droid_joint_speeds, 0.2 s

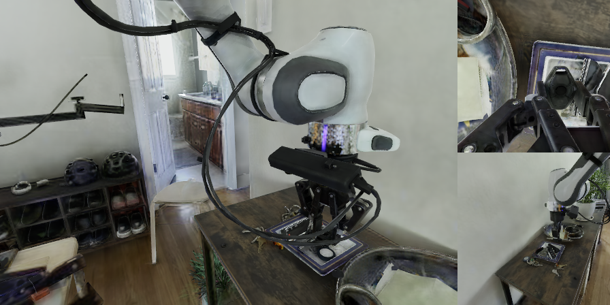R joints -11 28 3 -113 -3 142 -18, 609 -82 78, 0 0 -100, -21 98 0, 35. Camera 287 -367 376, 39 87 -31, 90 -43 -5

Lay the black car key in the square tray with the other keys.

[0.00, 0.04, 0.00, -0.01, 0.00, 0.05, 0.01, 1.00]
